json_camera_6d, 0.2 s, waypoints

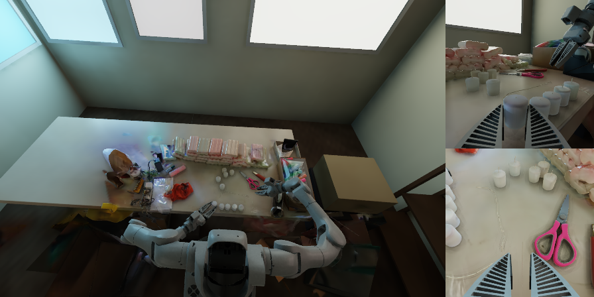R 259 314 1370, -56 29 78, 44 -69 57, 29. L -66 405 1326, 70 -43 57, 70 57 -43, 35. Camera 1327, 3 -63 -78
{"right": {"position": [0.259, 0.314, 1.370], "rotation": [-0.705, -0.659, -0.261, 0.436, -0.694, 0.572], "gripper": 0.029}, "left": {"position": [-0.066, 0.405, 1.326], "rotation": [0.134, -0.699, -0.702, 0.701, 0.568, -0.431], "gripper": 0.035}}

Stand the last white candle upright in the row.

{"right": {"position": [0.259, 0.315, 1.370], "rotation": [-0.706, -0.658, -0.261, 0.436, -0.695, 0.572], "gripper": 0.030}, "left": {"position": [-0.063, 0.409, 1.325], "rotation": [0.130, -0.698, -0.704, 0.699, 0.568, -0.434], "gripper": 0.029}}
